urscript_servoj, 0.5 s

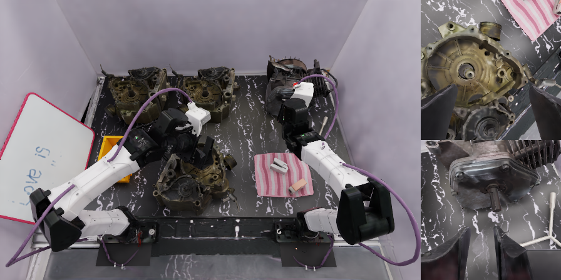R joints 16 73 46 4 28 11, 393 -270 196, 91 -23 -33, -24 -97 2, 29. L joints -46 69 67 -42 9 -13, 199 49 224, 39 -62 -68, -65 -71 27, 86. Camera -183 18 949, 51 0 -86, 0 -100 0
servoj([0.2818, 1.2774, 0.8013, 0.0689, 0.4862, 0.1944]) # right
rq_move(167) # right
servoj([-0.7991, 1.2086, 1.1710, -0.7256, 0.1554, -0.2223]) # left
rq_move(0) # left

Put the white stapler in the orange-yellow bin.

servoj([-0.0838, 1.2125, 0.7562, 0.1186, 0.0417, 0.0361]) # right
rq_move(171) # right
servoj([-0.9142, 1.3806, 1.3369, -0.6524, 0.2607, -0.0542]) # left
rq_move(13) # left
